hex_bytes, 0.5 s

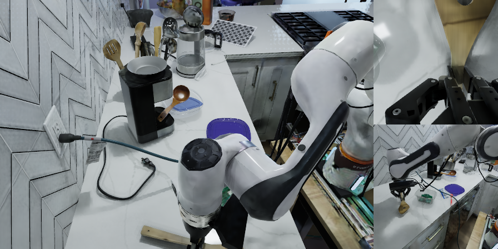R 30 661 290, 3 100 -1, -33 0 -95, 18. Camera 688, 0 66 76, 100 0 0

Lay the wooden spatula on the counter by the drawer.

7FD80181F7FC8157FC8C0
